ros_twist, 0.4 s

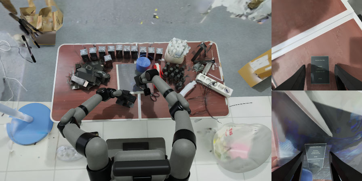R 546 -34 16, 28 15 -95, -33 94 5, 40. L 380 38 17, -28 -54 -80, -89 46 0, 43. Camera 26 29 1272, 34 -2 -94, -2 -100 2

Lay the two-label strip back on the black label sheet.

right_twist: {linear: {x: -0.003, y: 0.003, z: 0.025}, angular: {x: 0.01, y: 0.01, z: 0.00}}
right_gripper: {position: 0.042}
left_twist: {linear: {x: 0.002, y: 0.005, z: 0.023}, angular: {x: 0.03, y: 0.01, z: 0.00}}
left_gripper: {position: 0.046}
